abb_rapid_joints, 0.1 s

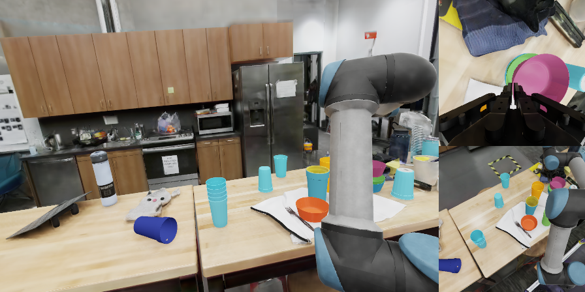R joints -221 -60 77 -102 -104 19, 548 -386 131, -22 -13 -97, -84 -48 26, 4. Camera -211 438 495, 94 -23 -24, -26 -96 -10
MoveAbsJ [-221.4,-60.1,76.6,-101.6,-104.3,19.2], vmax, fine, tool0;
g_MoveTo 3.7;

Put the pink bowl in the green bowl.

MoveAbsJ [-221.5,-59.6,77.7,-103.2,-104.3,19.2], vmax, fine, tool0;
g_MoveTo 0.5;
